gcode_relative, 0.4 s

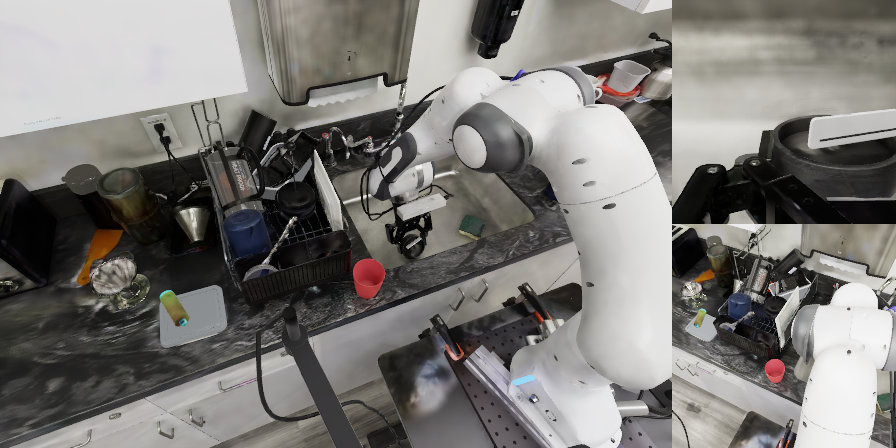R 466 46 -99, -51 -5 -86, -2 100 -5, 78. Camera -45 490 810, 59 -22 -78, -35 -94 0

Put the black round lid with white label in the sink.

G91 G1 X-0.3 Y-0.6 Z-0.1 A0.0 B-0.3 C-0.3 S38.0
